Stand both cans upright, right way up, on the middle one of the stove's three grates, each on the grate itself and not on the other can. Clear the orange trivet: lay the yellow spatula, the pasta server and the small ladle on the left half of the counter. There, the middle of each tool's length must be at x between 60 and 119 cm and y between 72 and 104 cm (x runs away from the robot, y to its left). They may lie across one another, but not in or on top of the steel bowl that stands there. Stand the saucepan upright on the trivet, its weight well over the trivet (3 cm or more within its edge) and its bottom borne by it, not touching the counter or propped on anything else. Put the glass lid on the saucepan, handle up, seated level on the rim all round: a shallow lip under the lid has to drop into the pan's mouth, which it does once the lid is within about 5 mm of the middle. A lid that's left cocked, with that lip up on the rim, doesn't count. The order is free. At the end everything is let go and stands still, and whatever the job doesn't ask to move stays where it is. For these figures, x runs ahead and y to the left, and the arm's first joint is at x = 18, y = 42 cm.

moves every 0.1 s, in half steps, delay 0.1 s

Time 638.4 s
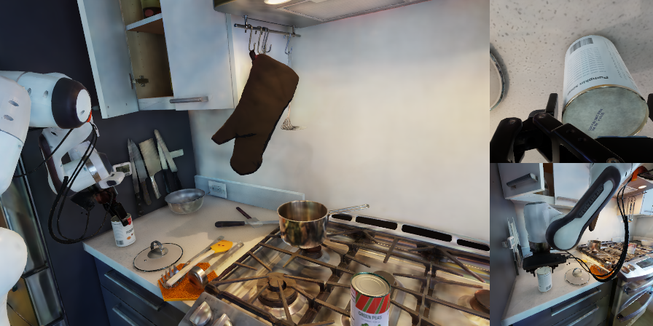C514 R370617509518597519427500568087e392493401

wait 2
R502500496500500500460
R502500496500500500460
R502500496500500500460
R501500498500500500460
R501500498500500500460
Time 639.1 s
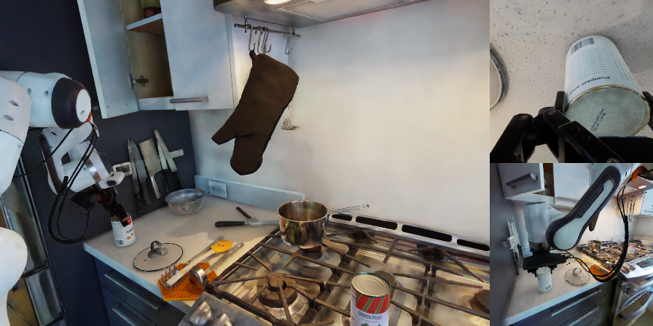C514 R370617509518597519427500568075e392493400

R501500498500500500460
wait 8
R501478498
R501456498
R506416492
R512376486
R543358450500506500490
R571358412497510501490
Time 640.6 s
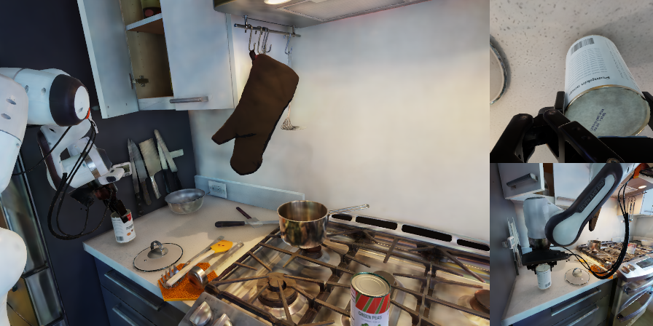C514 R371609509518596520428499569075e393489396

R600384376496514500490
R616410352496516500490
R623430344496518500490
R619440347497516501490
R621446357502516501490
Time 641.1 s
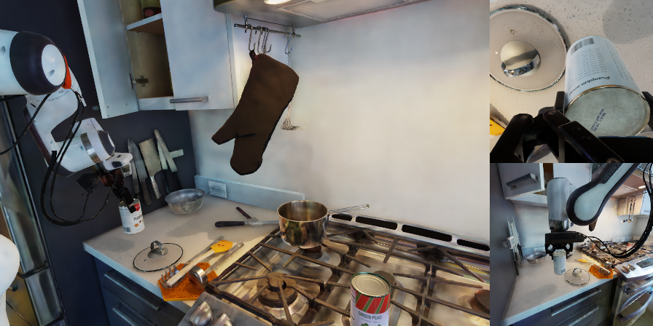C514 R394596486521597515438501579075e394474376

R625446366502516501490
R631450376504516500490
R636452385504518500490
R639456393504516500490
R640460400504516502490
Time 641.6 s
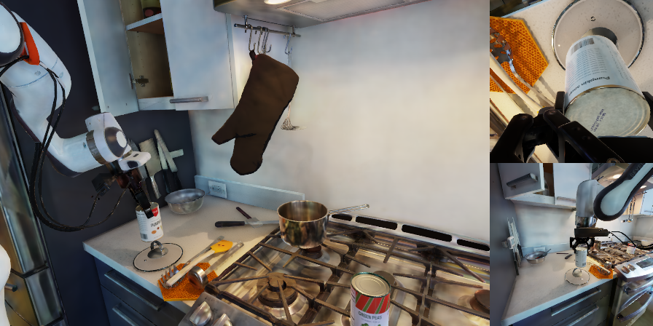C514 R421592465523597511450502586075e392468360

R639462406505516503490
R639464411506516501490
R640464413506516501490
R640466413506516501490
R640466416506516501490
